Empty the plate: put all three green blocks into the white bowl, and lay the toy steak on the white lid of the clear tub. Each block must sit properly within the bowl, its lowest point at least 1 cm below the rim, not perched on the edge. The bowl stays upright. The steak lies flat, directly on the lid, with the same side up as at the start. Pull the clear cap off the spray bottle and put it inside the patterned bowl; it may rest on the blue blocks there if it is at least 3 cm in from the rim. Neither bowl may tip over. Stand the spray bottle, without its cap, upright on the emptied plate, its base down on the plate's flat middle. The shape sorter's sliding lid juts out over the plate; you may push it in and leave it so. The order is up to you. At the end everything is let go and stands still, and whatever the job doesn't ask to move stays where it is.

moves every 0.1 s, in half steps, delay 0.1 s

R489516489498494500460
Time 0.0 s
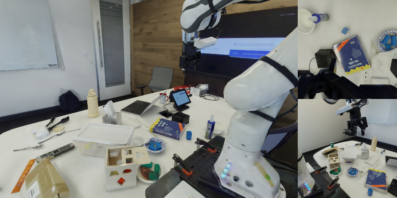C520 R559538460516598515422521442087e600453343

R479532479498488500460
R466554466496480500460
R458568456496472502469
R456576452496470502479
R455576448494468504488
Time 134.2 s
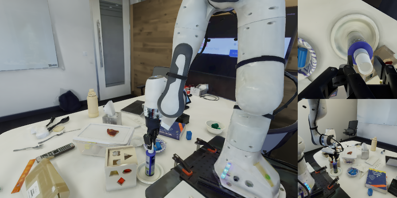C520 R506621406500600500454500411029e555458384

R500500498500500500471
R500500498500500500477
R500500498500500500477
R500500498500500500477
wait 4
R500486500
R500470500
R502456500
R504442504
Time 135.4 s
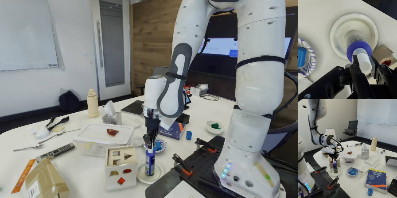C520 R505621405500600500454500411023e556458383

R510434505
R514430505
R518446503
R522460501
R522476501
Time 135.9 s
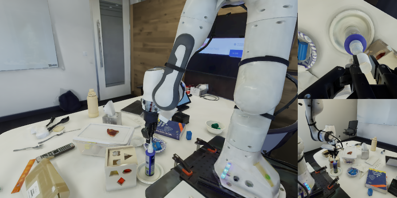C520 R503613406499600500454499411023e562454378

R524484501
R522488501
R520488501
R514488501
R510490502
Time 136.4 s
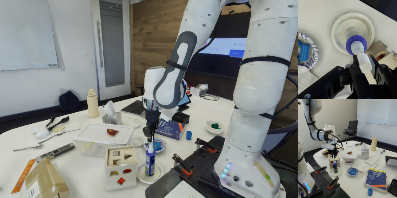C520 R506611406500600500454500411023e564453376

R504492500
hold
hold
hold
R498504500
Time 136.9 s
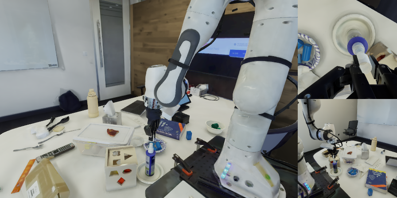C520 R507610406500600501454501411023e566452375

R498504500
R498504500
R498504500
R498504500
R498504500
R498504500
R498504500
R498504500
R498502502
R496502502
R496500502
R496500502
R499496526
R504494548
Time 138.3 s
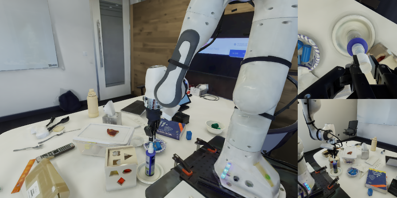C520 R507610406500600500454500411023e566452375

R510494574
R516494589
R519500595
R519504593
R517514591
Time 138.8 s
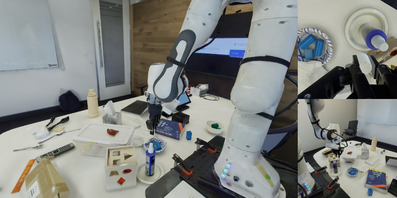C520 R509609419499600501454501411023e566453379

R516522587
R516530587
R516534587
R514542587
R512546585
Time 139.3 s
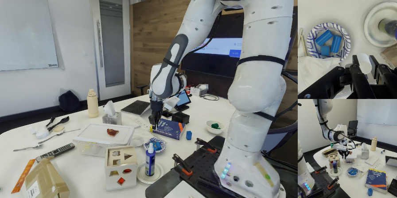C520 R512612436499600501453500412023e563456388

R512558580
R510566576
R507578566
R503588558
R500598546
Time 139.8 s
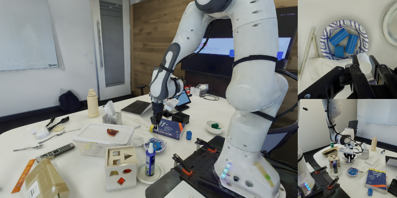C520 R515622450500600499452499412023e558464401

R500604538
R500606532
R499604528
R497578522
R497568518
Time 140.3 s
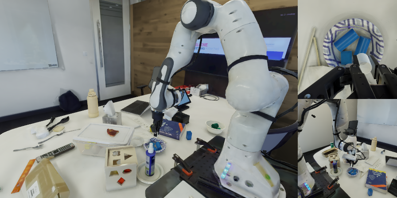C520 R516639454500600499452499412023e551476412

R495558514
R497554514
R499548512
R498542510
R498536506
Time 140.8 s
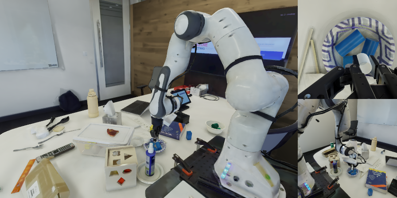C520 R516647456500600499452499412023e548483417

R498530506
R498528504
R498526504
R498526504
R498524504
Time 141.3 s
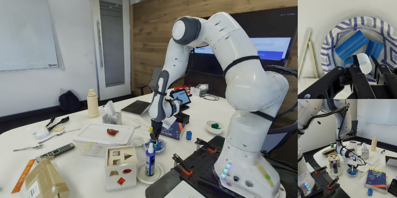C520 R516652456500600499452499412023e546487419

R498518502
R500512502
R500506502
hold
hold
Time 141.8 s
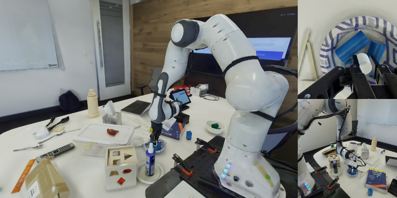C520 R515654457500600499452499412023e545489420

hold
hold
R500504498
R500502496
hold
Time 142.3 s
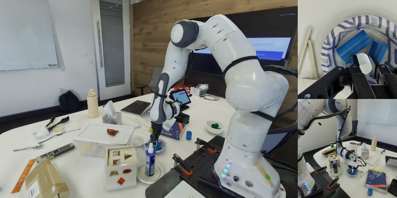C520 R515655457500600500455500411023e545490421

hold
hold
hold
hold
hold
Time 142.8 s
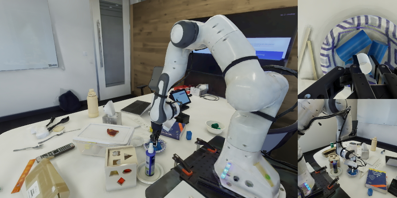C520 R515655457500600500454500411023e545490421

hold
R502498498500500500514
R502498500500500500512
R502498500500500500512
R502498500500500500506
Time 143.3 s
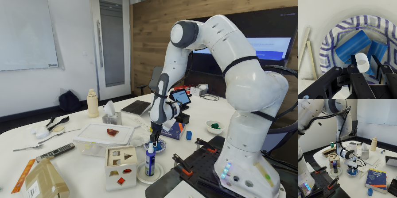C520 R515655457500600500454500411035e545490421

hold
hold
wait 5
R500476500
R500454500
R500430500
